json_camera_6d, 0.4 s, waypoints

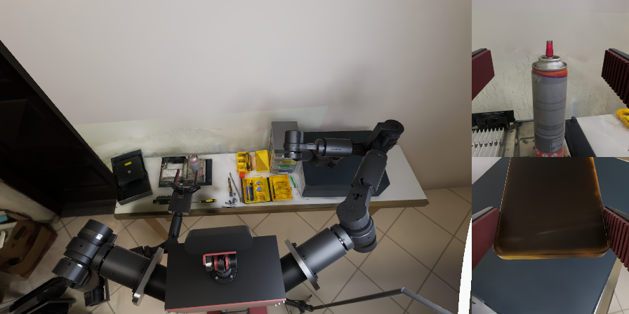R 457 -9 1249, 69 -1 73, 50 73 -47, 81. L -237 67 1290, 12 -88 47, 99 9 -8, 85. Camera 1353, -3 -54 -84
{"right": {"position": [0.457, -0.009, 1.249], "rotation": [0.527, -0.684, -0.504, 0.501, 0.729, -0.466], "gripper": 0.081}, "left": {"position": [-0.237, 0.067, 1.290], "rotation": [-0.034, -0.476, -0.879, 0.993, 0.085, -0.084], "gripper": 0.085}}

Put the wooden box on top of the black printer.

{"right": {"position": [0.458, 0.042, 1.336], "rotation": [0.530, -0.681, -0.506, 0.501, 0.732, -0.461], "gripper": 0.039}, "left": {"position": [-0.237, 0.067, 1.291], "rotation": [-0.034, -0.476, -0.879, 0.993, 0.085, -0.085], "gripper": 0.086}}
